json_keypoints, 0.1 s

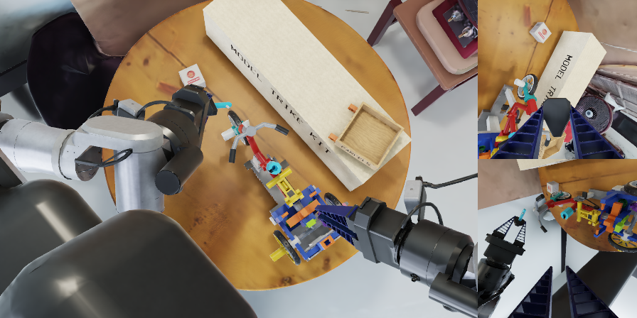R 316 -71 316, -23 78 -58, -14 -62 -78, 21. L 300 197 276, 52 24 -82, 68 47 57, 36. Camera 166 -33 1312, 11 12 -99, 74 -67 0
{"right": {"points": [343.6, -165.0, 385.2, 318.9, -58.7, 331.4, 313.3, -83.9, 299.7]}, "left": {"points": [237.2, 168.7, 374.9, 318.4, 210.1, 292.0, 280.6, 184.2, 260.6]}}

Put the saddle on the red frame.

{"right": {"points": [343.4, -164.1, 385.3, 318.8, -57.4, 332.1, 313.1, -82.7, 299.9]}, "left": {"points": [238.5, 149.3, 395.9, 309.4, 181.2, 303.9, 294.1, 174.1, 292.0]}}
